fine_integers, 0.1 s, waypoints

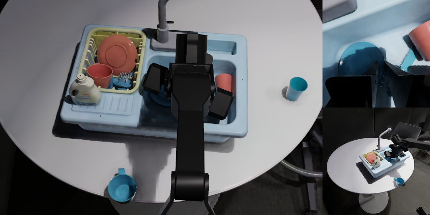R 616 -13 57, 52 -1 -85, -29 -94 -17, 9. Camera 143 17 799, 50 3 -86, 4 -100 -1
61563,-1332,5652,-29014,5039,-8193,941

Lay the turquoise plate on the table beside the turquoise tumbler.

61207,-1619,6579,-29144,4973,-8168,0
